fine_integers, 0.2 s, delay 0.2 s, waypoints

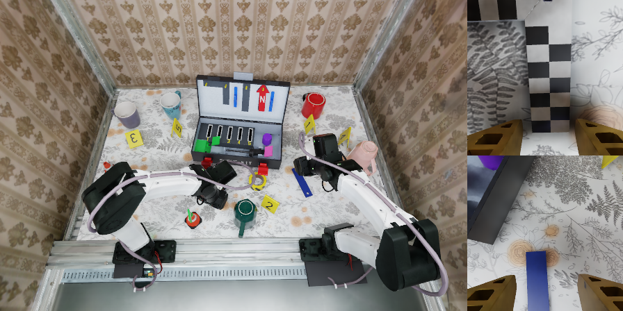R 280 -245 99, 57 11 -81, 26 -96 6, 43. L 178 79 13, 15 -9 -98, -44 -90 1, 35. Camera -159 8 901, 51 0 -86, -1 -100 -1
28001,-24484,9867,-29377,-4184,-9542,4305,17820,7942,1293,30008,-6972,2575,3547

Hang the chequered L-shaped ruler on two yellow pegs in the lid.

26009,-24564,8155,-29256,-4653,-7965,4402,18220,7742,1116,30019,-6939,2589,3344
